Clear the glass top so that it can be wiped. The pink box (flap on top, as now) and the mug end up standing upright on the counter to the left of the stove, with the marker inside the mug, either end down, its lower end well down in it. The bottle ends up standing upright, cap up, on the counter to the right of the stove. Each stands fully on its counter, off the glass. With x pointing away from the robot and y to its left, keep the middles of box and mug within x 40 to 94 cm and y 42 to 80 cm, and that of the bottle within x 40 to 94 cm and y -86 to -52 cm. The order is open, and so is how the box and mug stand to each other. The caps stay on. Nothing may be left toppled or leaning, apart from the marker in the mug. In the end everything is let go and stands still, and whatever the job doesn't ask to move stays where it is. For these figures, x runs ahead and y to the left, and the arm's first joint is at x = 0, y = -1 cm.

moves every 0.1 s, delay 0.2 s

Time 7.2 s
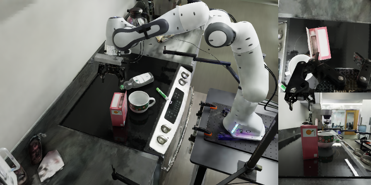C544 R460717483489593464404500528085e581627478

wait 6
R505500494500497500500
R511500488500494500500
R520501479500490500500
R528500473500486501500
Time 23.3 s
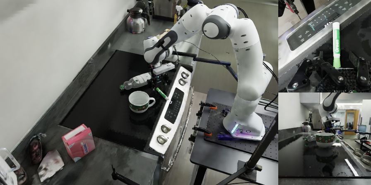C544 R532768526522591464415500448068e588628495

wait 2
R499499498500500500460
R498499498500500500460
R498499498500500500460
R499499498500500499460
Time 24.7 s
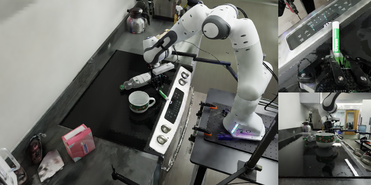C544 R531768525522590464415500447017e589627494

R492420491510480511490
R490413485515469515490
R489416476519460519490
R488423471521456521490
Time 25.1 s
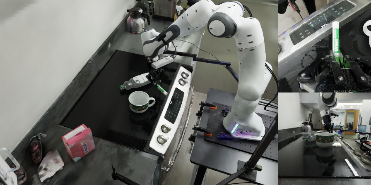C544 R525749525519594471424496436017e596620487

R487440470519458522490
R487454471517461521490
R481474469514462522490
R474489467512463522490
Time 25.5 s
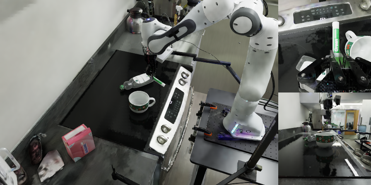C544 R516728515504600492457495410017e608610474

R464497460508461525490
R456500452505459527490
R457498454502461526490
R460496459502464524490
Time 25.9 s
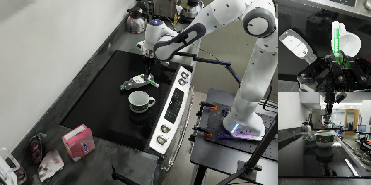C544 R503725503482598497495496400017e614607468

R469496471502472519490
R477498481502479515490
R487500493502487510490
R492500500503493506490
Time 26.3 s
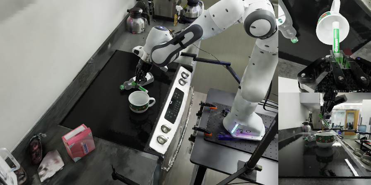C544 R492724490464592486527496404017e612607467

R495499504503496504490
R496499504503498503490
R497499504503499503490
R497499504502499503490
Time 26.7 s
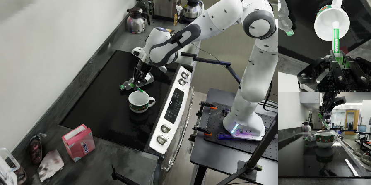C544 R491724489462591484533497406017e611607467

R498500503
R500500502
R501500502
R502500502
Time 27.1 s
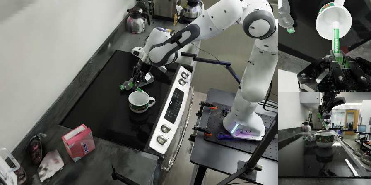C544 R490724490460591485534499406017e611608467

R503500501
R503501501
R503501500
R502500500
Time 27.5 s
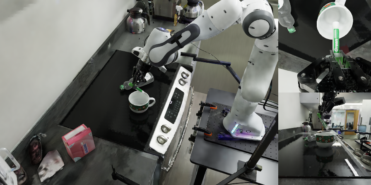C544 R490724490460590485534500406017e611608467

hold
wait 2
R500509499
R500519497
R499538496
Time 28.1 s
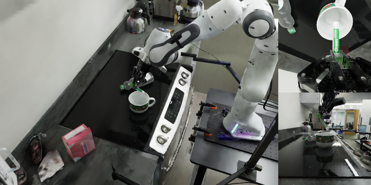C544 R490724490460590485534500406017e610608467

R497554496
R496558498
R495557499
R494545501
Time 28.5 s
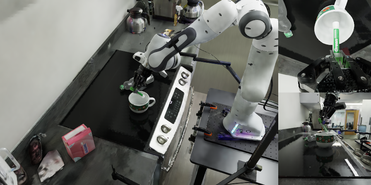C544 R491736489460590486534500406017e605610469

R493535501
R491519502
R489509501
R489502501
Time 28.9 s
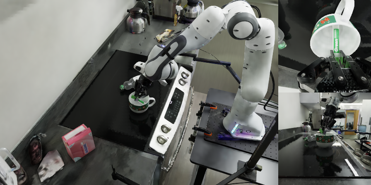C544 R492748489461591486534500406017e598613472

R489500501
R490500500
R491500500
R493501500
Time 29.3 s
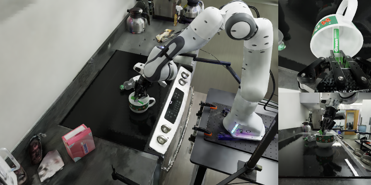C544 R491748489461591486534500406017e596614473

R495502500
R498502500
hold
hold
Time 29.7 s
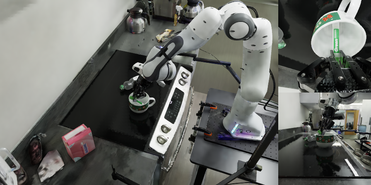C544 R490749489460591486534500406017e595615473

hold
hold
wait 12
R501499500500500500520
R501499500500500500520
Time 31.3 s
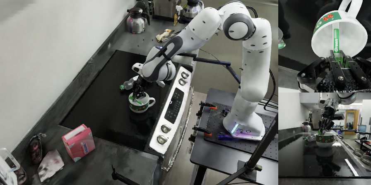C544 R489749489460591485534500406017e595615474

R501499499500500500519
R501500499500500499510
hold
hold
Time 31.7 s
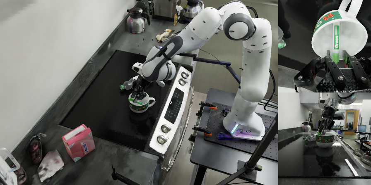C544 R489749489460590486534500406036e595615474

hold
hold
hold
hold
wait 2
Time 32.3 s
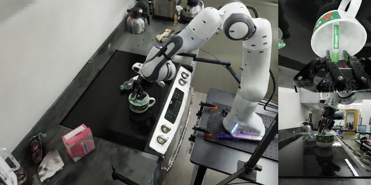C544 R489749489460591485534500406036e595615474

R502491500
R504483501
R508470501501501499500
R512460500
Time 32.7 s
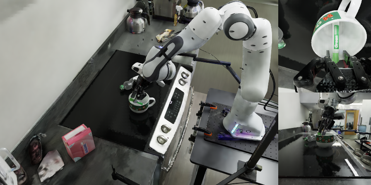C544 R490748489461591485534500406036e596615473

R515466494503501493500
R518476488504501488500
R523489478507501480518
R525498471510502474518
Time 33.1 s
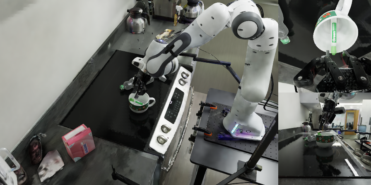C544 R493738489467593488534500406036e603611469

R521503472510502475515
R512503477508502478506
R502517487505502486500
R496532494503501491500
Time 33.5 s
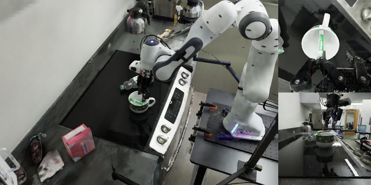C544 R503738480493600498533500406055e606609466

R491545499501501496500
R489551500
R485544500
R484536499
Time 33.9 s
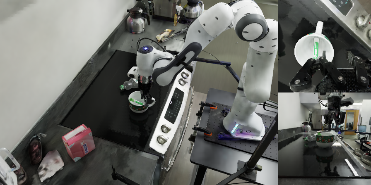C544 R506746479501600501531500405055e601611466

R483523498
R483513498
R483507498
R484505498
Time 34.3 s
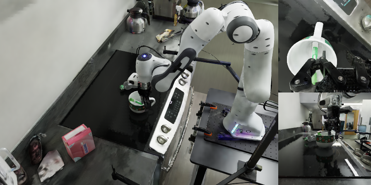C544 R506754479502600500531500405055e596614468

R485505498
R488505498
R492505498
R495503499
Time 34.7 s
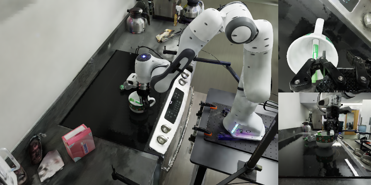C544 R503754479500600500531500405055e594615468

R498501499
hold
hold
R501499499
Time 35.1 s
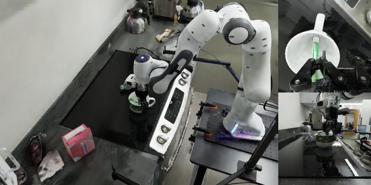C544 R501755478500600500531500405055e593616468

R502499499
R502499499
R502499499
R502499499
R502499499
R502499499
R502499500
R502499500
R502499500
R502499500
R502499500
R502499500
R502499500
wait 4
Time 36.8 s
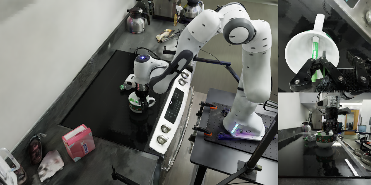C544 R502755478500600500532500405055e593616468

hold
R499500501500500500460
R499500501500500500460
R499500501500500500460
R499500501500500500460
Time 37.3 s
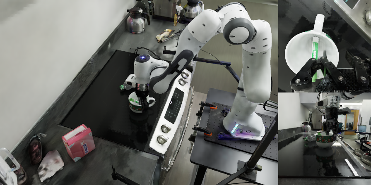C544 R502755478500600500532500405046e593615468

R499500500500500500469
R499499500500499500478
R499500500500499500487
R500500500500499499495
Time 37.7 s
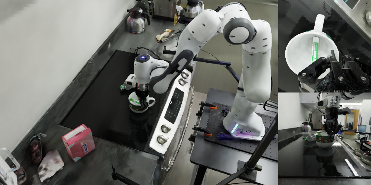C544 R502755478500600500531500405006e593615468

R500491500500499499495
R500480499500499499495
R497473491500493499495
R493466484500487500495
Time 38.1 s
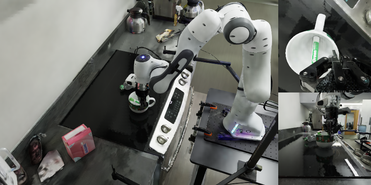C544 R502754478500600500532500405006e594615468

R483468466500474500495
R476473452500463500495
R469481439500454500495
R465487432501448500495
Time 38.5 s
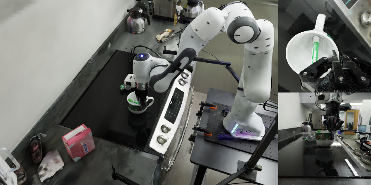C544 R500749472500600500546500411005e596614466

R462492429501445500495
R459496428501444500495
R459497432501446500495
R458497435501448500495
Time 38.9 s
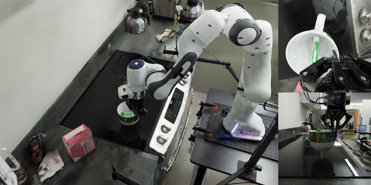C544 R493745448500600500588500452005e592616463

R460498440501455499495
R461499443501460499495
R462503445501471500495
R463507445500480500495
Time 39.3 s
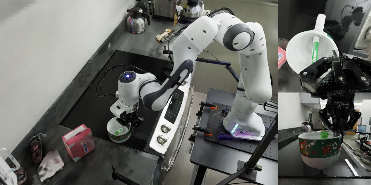C544 R485745428500600500600500499005e584622460

R466512447500489500495
R468515450501494500495
R473519462501497500495
R477523473
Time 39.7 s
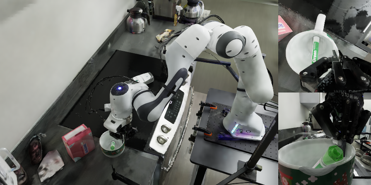C544 R478748413500600499599500516005e576629456

R481520486
R484516495
R486508499
R487502499502501502495
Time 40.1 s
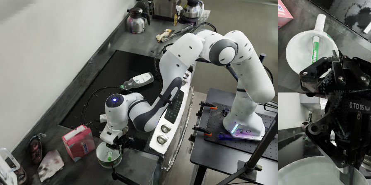C544 R475755406502600498598499518005e571634454

R489500499502501502495
R490500498502501501495
R490500498502501501495
R490500498502501501495
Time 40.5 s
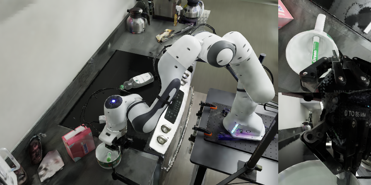C544 R474755407501600498598499518006e570636453

R492500498
R495500498
R498500499
hold
